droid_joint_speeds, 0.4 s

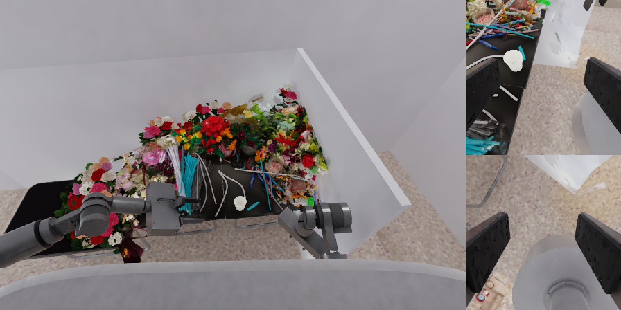R joints 101 -107 -92 -92 -26 96 49, 343 -228 136, 14 -15 -98, -76 -65 -1, 52. L joints -101 -58 150 -114 -40 40 19, 414 133 255, 21 -77 -61, -97 -26 0, 68. Torso joints 207. Base. Camera 63 3 971, 64 1 -77, -1 -100 -2

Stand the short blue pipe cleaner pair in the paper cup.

[0.00, 0.00, 0.00, 0.00, 0.00, 0.00, 0.00, 0.47, 0.00, 0.00, 0.00, 0.00, 0.00, 0.00, 0.00, 0.27, 0.000, 0.038, 0.031, -0.019]
